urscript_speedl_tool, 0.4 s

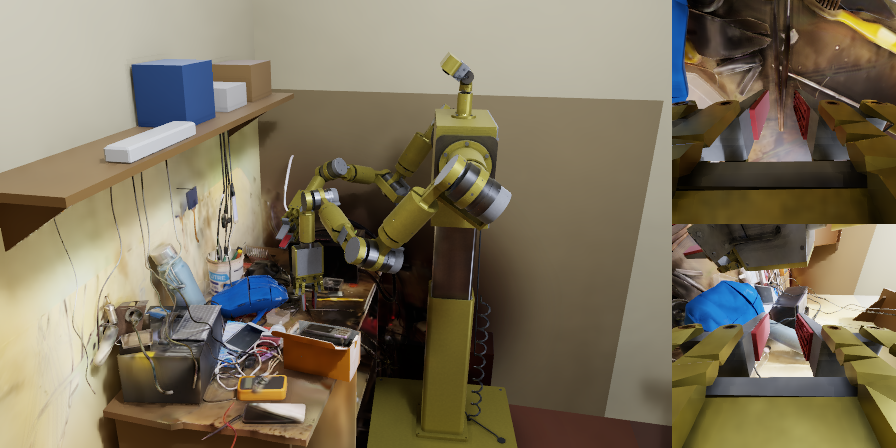R -173 701 1768, -36 41 -84, -16 -91 -38, 30. L -88 891 1695, 0 100 -1, 94 0 34, 27. Camera 928, 0 34 94, 100 0 0

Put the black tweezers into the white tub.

speedl(in_tool([0.000, 0.000, 0.000, 0.00, 0.00, 0.00]), a=5) # right
rq_move(163) # right
speedl(in_tool([0.000, -0.002, 0.013, 0.00, 0.00, 0.00]), a=5) # left
rq_move(164) # left
